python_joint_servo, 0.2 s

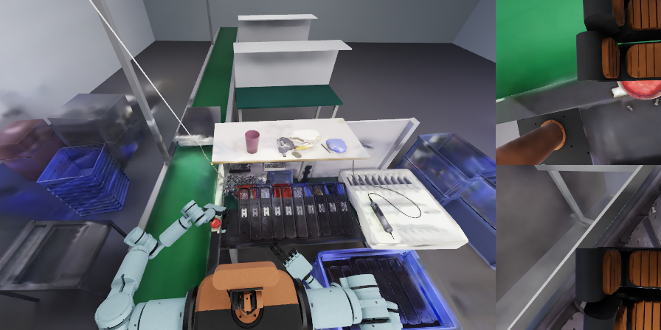R joints 94 -53 15 75 -137 -68 -40, 269 -224 44, 45 2 -89, -86 -26 -44, 145, tips -79 -43 124, -126 -204 92, -100 -217 87, -14 -82 62, 5 -92 53. L joints -153 -82 -36 81 -26 -79 145, 451 133 154, -65 13 -75, 76 20 -62, 141, tips -81 50 120, -117 209 88, -89 217 88, -12 83 62, 8 91 52. Camera -84 0 1219, 68 -4 -73, -6 -100 0
right.servo_j([1.647, -0.922, 0.256, 1.304, -2.385, -1.186, -0.704])
right.gripper.move(0.145)
right.move_thumb(-0.079, -0.043, 0.124)
right.move_index(-0.126, -0.204, 0.092)
right.move_middle(-0.100, -0.217, 0.087)
right.move_ring(-0.014, -0.082, 0.062)
right.move_little(0.005, -0.092, 0.053)
left.servo_j([-2.667, -1.432, -0.620, 1.411, -0.453, -1.386, 2.530])
left.gripper.move(0.141)
left.move_thumb(-0.081, 0.050, 0.120)
left.move_index(-0.117, 0.209, 0.088)
left.move_middle(-0.089, 0.217, 0.088)
left.move_ring(-0.012, 0.083, 0.062)
left.move_little(0.008, 0.091, 0.052)

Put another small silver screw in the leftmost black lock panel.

left.servo_j([-2.662, -1.462, -0.610, 1.412, -0.420, -1.407, 2.492])
left.gripper.move(0.140)
left.move_thumb(-0.081, 0.051, 0.120)
left.move_middle(-0.089, 0.216, 0.089)
left.move_little(0.008, 0.092, 0.053)
